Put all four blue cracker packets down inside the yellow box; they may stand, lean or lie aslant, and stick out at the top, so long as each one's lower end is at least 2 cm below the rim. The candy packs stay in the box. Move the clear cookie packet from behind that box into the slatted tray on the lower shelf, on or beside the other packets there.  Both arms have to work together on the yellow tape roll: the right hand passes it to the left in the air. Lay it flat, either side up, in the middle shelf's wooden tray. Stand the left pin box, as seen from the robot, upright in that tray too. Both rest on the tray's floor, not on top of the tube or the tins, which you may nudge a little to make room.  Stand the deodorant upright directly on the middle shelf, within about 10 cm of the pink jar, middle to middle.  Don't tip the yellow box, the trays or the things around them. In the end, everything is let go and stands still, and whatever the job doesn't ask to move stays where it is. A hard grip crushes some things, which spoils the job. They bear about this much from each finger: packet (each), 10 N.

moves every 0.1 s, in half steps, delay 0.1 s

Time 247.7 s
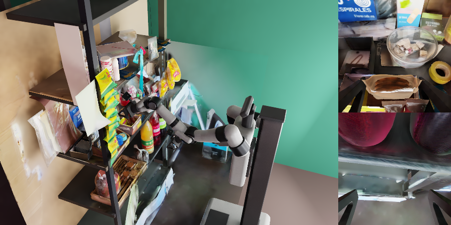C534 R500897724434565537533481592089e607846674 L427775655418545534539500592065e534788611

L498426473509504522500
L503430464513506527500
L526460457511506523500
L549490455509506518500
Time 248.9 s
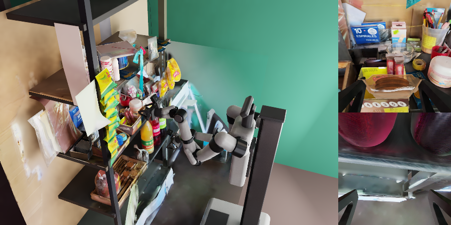C534 R500897724434565537533481592089e607846674 L461766643410511542542501591066e544824601

L532644511491498493500
L512650504489502494500
L487654494489502494500e569564457
L480650499489504494500e566550465
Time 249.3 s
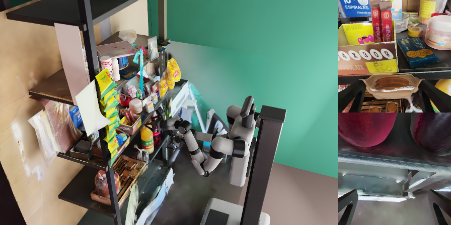C534 R500897724434565537533481592089e607846674 L466793646410517541542505591066e557839595

L468650502490506491500
L459648499489508489500
L449644490490506487500
L448636495492506486500
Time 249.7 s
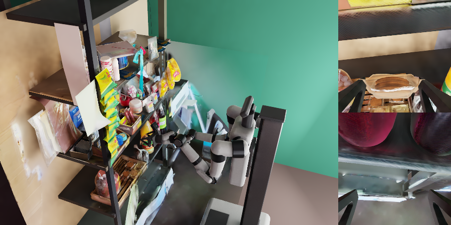C534 R500897724434565537533481592089e607846674 L459822645413524542545509589066e566846589

L441630491496502484500
L435626489497500482500
L435610487499496477500
L436584491501492476500
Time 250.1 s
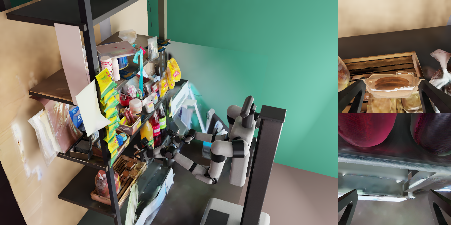C534 R500897724434565537533481592089e607846674 L446852641417538540546507589066e563845589

L445558502504492483500
L457544511504496490500
L462542519504498494500
L462546519
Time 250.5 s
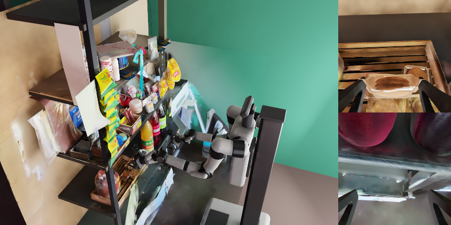C534 R500897724434565537533481592089e607846674 L436867640420547536542501591066e555839594

L469538521
L474528515
L480518510
L488514509
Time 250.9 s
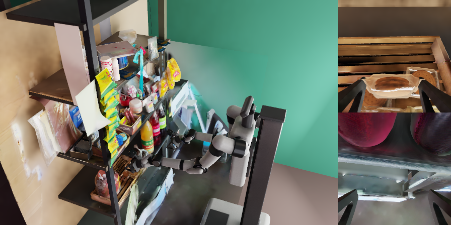C534 R500897724434565537533481592089e607846674 L431876642420548537542499591066e549832597

L495504504
hold
hold
hold
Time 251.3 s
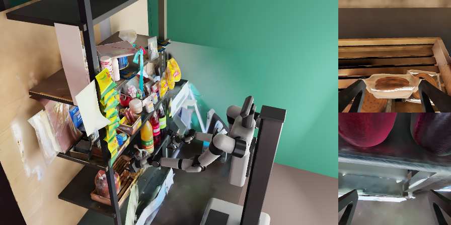C534 R500897724434565537533481592089e607846674 L429877643420547537542499591066e546829598

L500500500498500501523
L500500500498500501523
L500498500500500500514
hold
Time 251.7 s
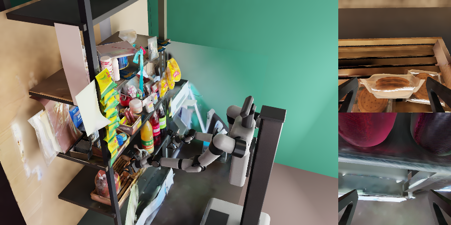C534 R500897724434565537533481592089e607846674 L429877643420547537542500591086e546829598

hold
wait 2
R501482502510492492500 L512478497
R502464506517486484500 L522458491
R505440513526480479500 L531448486503502501500
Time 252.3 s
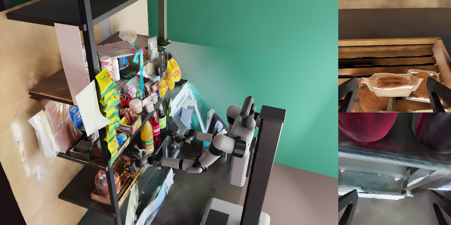C534 R501898724435566537531479592089e608846675 L430876643420547537542500591087e548831597

R499416520533476476500 L536454477
R504406522533480474500 L547474466513508490500
R511402522528484474500 L554482462523516487500
R514394525519498482500 L564486440531520486500
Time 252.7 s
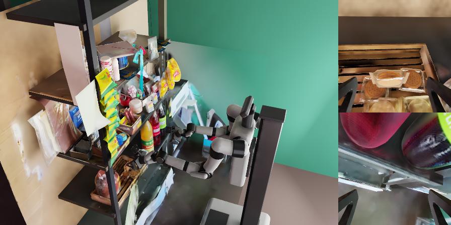C534 R503883726443570543510455589089e609839687 L438863640422545544546493588087e557841592

R517390526512512491500 L576488427536524483500
R514406520501522502488 L583490422540526482500
R514424514496524510488 L585486427540528482500
R516436513490530519492 L586482434541528484500
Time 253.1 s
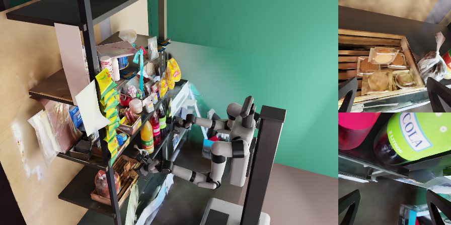C534 R506863732451570552516449584080e607834692 L452859626437537568558464573087e567849580

R519440510488532524500 L584480436541528484500
R522450511486534529500 L586480444541528484495
R522452511485532534500 L584476447541528484495
R522456513489532537500 L583472460543530485495
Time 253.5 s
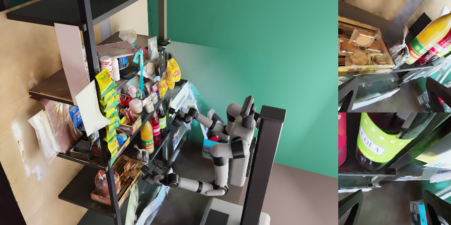C534 R510850736451565559544460581076e603840682 L469855612455519587564439546084e575852570

R523458515491532538500e472532412 L581472466543528485500
R524458516494530539500e470528409 L575472483541526484500
R523456519493526542500 L571476493538524483500
R523458521497524542500 L552480501530518488500
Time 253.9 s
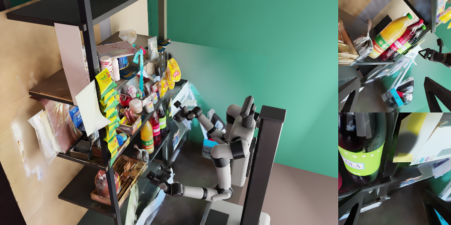C534 R515840740449554567569479570076e598846667 L484848607474495596563424513081e580853564

R527460524504524542500 L536484503520512492500
R522472517502518532500e477502432 L519490503510508494500e506498487
R518482512500512522500e473496444 L507494501e503496486
R506488504499506513500
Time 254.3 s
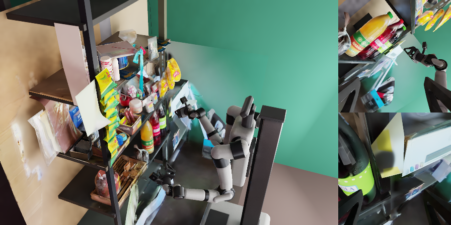C534 R519833744447540575581497559076e594848655 L491845607481484597560420499081e582853563

R503496501
hold
R503500503
R503498503
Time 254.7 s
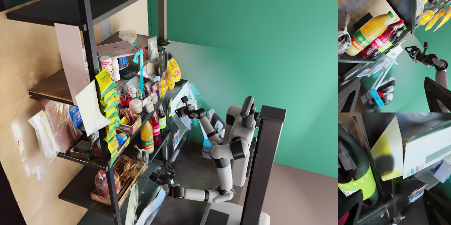C534 R519832744446538575582500558076e592847651 L491845607481484597560420499081e582853562

R503498503
hold
B501504504
B500509510
B500514513
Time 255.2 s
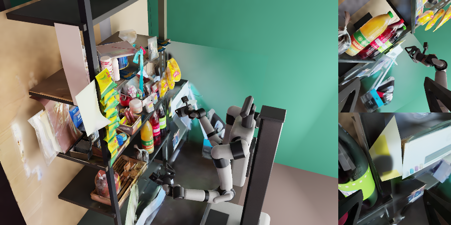C534 R520832744447538576582500557076e591847651 L491845607481484597559420498081e582853561

B499517516
B499519516
B498519516
B497519516
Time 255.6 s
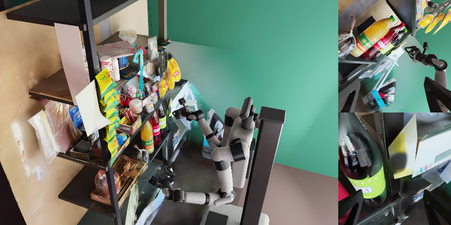C534 R514832737444538574580500560076e589847646 L489845599478484596559420500081e582853557

B497519516
B497519516
B497519516
B497519516
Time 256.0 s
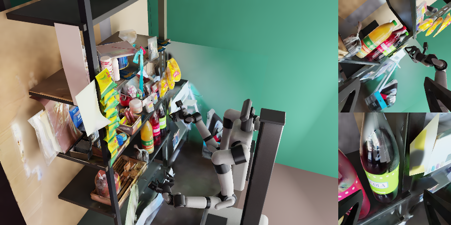C534 R508832729442538572578500563076e586847641 L488845590475484595559420502081e582853551

B497519516
B497519516
B497520516
B497520517
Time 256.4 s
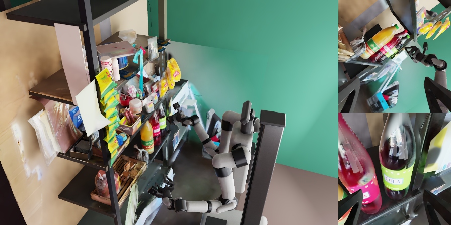C534 R502832721439538570576500565076e583847635 L487845581471484594559420504081e583853545

B497520517
B497519516
B497519516
B497519516
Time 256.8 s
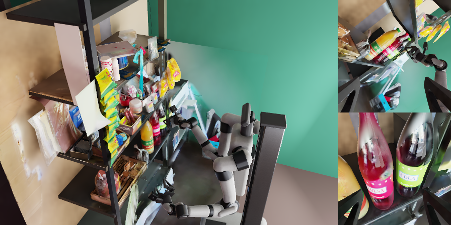C534 R498832713437538568573500568076e581847630 L487845573468484593559420506081e584853540

B497519516
B497519516
B497519516
B497519516
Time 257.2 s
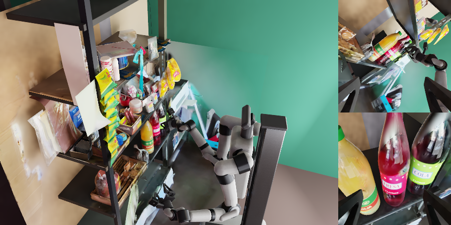C534 R492832703435538566571500571076e579847623 L487845563465484592559420509081e585853533

B497519516
B497520516
B497520516
B497520516
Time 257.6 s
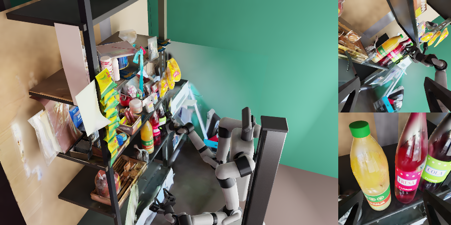C534 R488832694432538563568500573076e577847617 L487845553462484591558420511081e586853528

B497519517
B497519517
B498519516
B498514511
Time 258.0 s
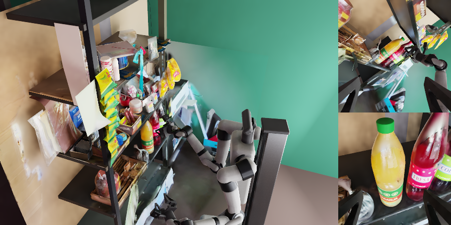C534 R483832685430538561566500575076e576847611 L488845544458484590558420513081e587853522

B499510506
B499505503
hold
hold
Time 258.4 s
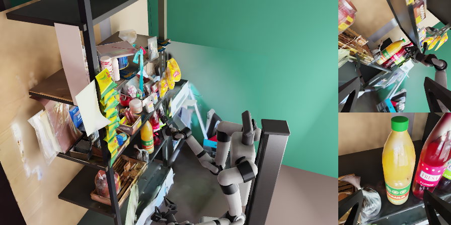C534 R481832680429538560565500576076e575847608 L488845540457484589558420514081e588852519

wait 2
R500486500e502486502 L500486500e502486502
R500472500e502472502 L500472500e502472502
R500460500e500460502 L500460500e502460500
R502458500e500458500 L500456500e502458500
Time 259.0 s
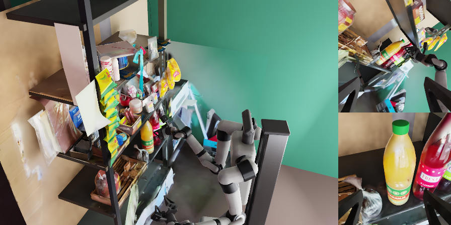C534 R481830680429538559564501577076e575845608 L488843540457484589558419513081e588850519

R502458502e500458500 L500456498e502458502
R502458502e500458500 L500456500e502458502
R502458502e500456500 L500458500e502458502
R502456502e500456500 L500456500e502456500
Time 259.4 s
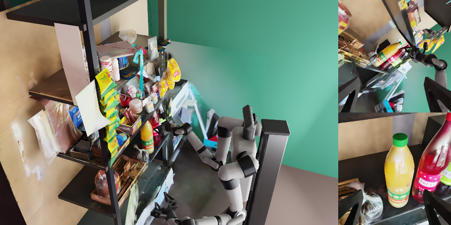C534 R481823680429538559564501577076e575838608 L488836540457484589558419513081e588843519

R500456500e500456502 L500456500e502456502
R500458500e500458502 L500458500e502458502
R502458502e500458500 L500458500e502458502
R502458502e500458500 L500458500e502458502
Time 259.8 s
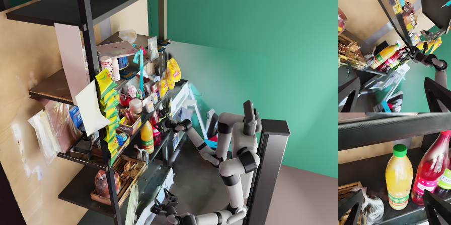C534 R481816680429538559564501577076e575831608 L488829540457484589558419513081e588836519

R502458502e500456500 L500456500e502458502
R502458502e500456500 L500458500e502458500
R502458502e500458500 L500458500e502458500
R502458502e500458502 L500458500e502458502
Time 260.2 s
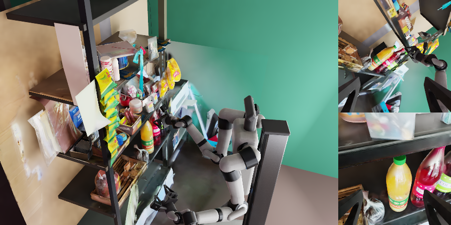C534 R481809680429538559564501577076e575824608 L488822540457484589558419513081e588829519

R502456502e500456502 L500458500e502458502
R502456502e500456500 L500456500e502456502
R502456502e500456500 L500456500e502456500
R502458500e500458500 L500458500e502458500
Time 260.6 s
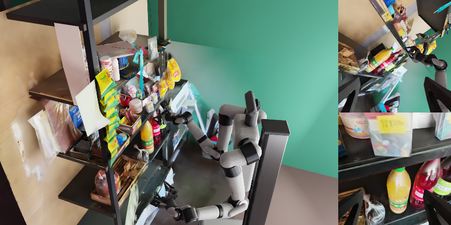C534 R481802680429538559564501577076e575817608 L488815540457484589558419513081e588822519

R502458500e500458500 L500458500e502458502
R500458502e500458502 L500458500e502458502
R500458502e500456502 L500456500e502456502
R502458500e500456500 L500456500e502456500
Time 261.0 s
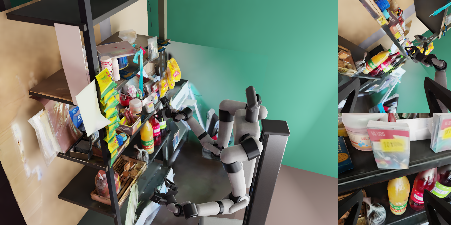C534 R481795680429538559564501577076e575810608 L488808540457484589558419513081e588815519

R502456500e500458500 L500458500e502458500
R502458502e500458500 L500458500e502458502
R500458502e500458500 L500458500e502458502
R500456502e500456502 L500456500e502458502
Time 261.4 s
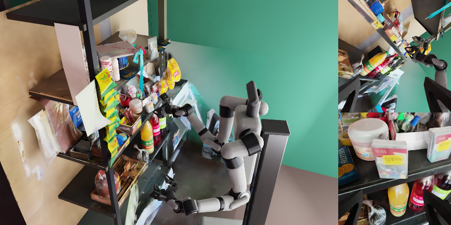C534 R481788680429538559564501577076e575803608 L488801540457484589558419513081e588808519

R502458500e500456500 L500456500e502458500
R502458500e500456500 L500458500e502458500
R500458502e500456500 L500456500e502458502
R500458500e500456502 L500456500e502458502
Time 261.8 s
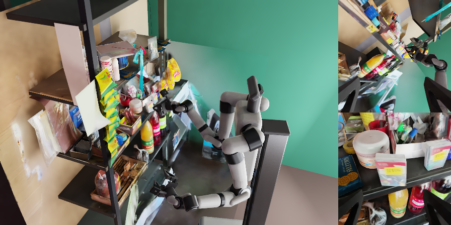C534 R481781680429538559564501577076e575796608 L488794540457484589558419513081e588801519

R502470500e500468502 L500468500e502468502
R502482502e500482500 L500482500e502482500
R502494502e500492500 L500494500e502494500
Re500496500 L500496500e502496502
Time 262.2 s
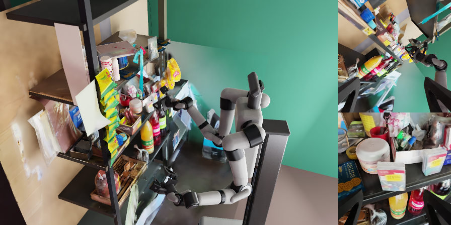C534 R481776680429538559564501577076e574791608 L488789540457484589558419513081e588797519

Re500496502 L500496502e502496502
Re500496502 Le502496502
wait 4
R483508512493500489500
R469516524485500480500
R455510530483500478500
R453508528483498480500
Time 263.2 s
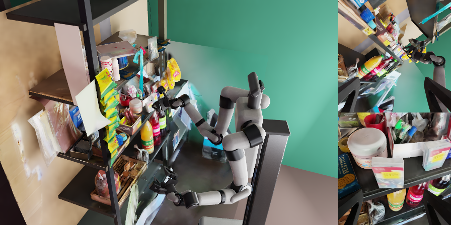C534 R479780683434549557565499576076e569788611 L488789540457484589558419513081e588797519

R455514528491498489500
R459514529e468470504
R464518522e477478497
R470522518
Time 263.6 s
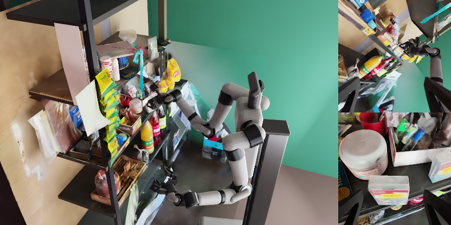C534 R470783689438556555565498576076e559780615 L488789540457484589558419513081e588797519

R479510509498498502495
R488496501498498504495
R494494499498498504492
R496498498498498502492
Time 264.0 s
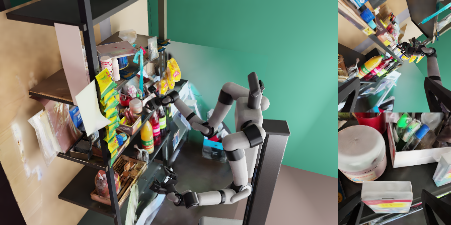C534 R468787691439557554565498576071e558779616 L488789540457484589558419513081e588797519

R496498498498498502492
R496498498500498502492
R498498498500500502492
R500500498500500500492
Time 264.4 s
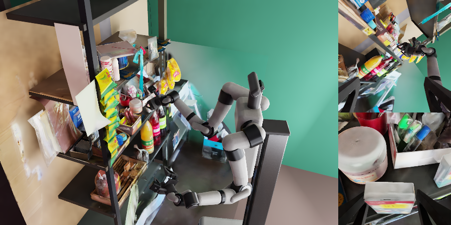C534 R468786691438557554565498576057e558779616 L488789540457484589558419513081e588797519

R500498500500500500492
R500498500500500500492
R500500500500500500495
R500500500500500500495
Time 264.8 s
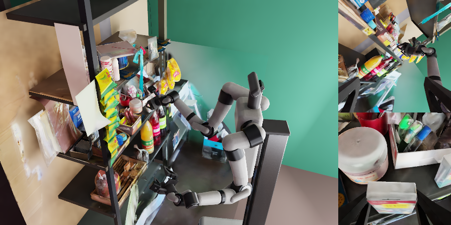C534 R467786691438557554565499576054e558779615 L488789540457484589558419513081e588797519

R500498500500500500506
hold
hold
hold
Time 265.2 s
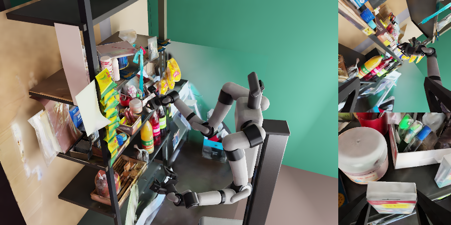C534 R467786691438557554565499576054e558778616 L488789540457484589558419513081e588797519

R500476500
R500452500
R490434487502496502500
R485434474504494503500
R471446443502488504500
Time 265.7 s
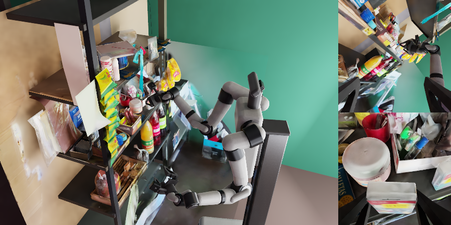C534 R467779689437557553564499577054e556777616 L488789540457484589558419513081e588797519

R467452423502486504500
R456452401502482504500
R453454393502482504500
R453462391502482502500
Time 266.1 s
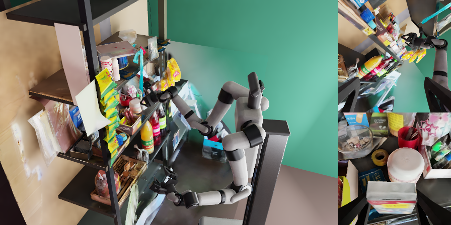C534 R460770674430554546555500584054e554776614 L488789540457484589558419513081e588797519

R450466389502480502500
R446474388502480500500
R444484388502480498500e479470458
R438490389500478498500e477466460
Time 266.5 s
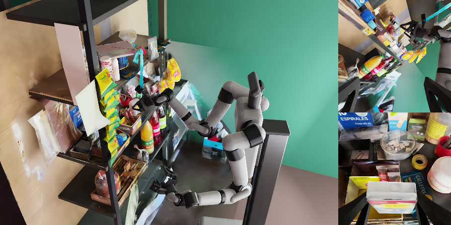C534 R448764649423553535541499591054e551772607 L488789540457484589558419513081e588797519

R432492383498474498500
R426502390500474496500
R423506392500474498500
R429508410498476498500
